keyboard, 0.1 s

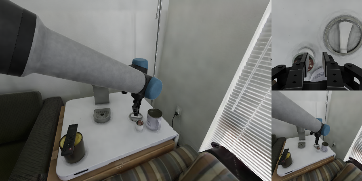R 25 420 537, -1 100 0, 26 1 97, 23. Camera 521, 2 46 89, 100 -4 0

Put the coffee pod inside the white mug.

> d4 f1 s6 q2 z4
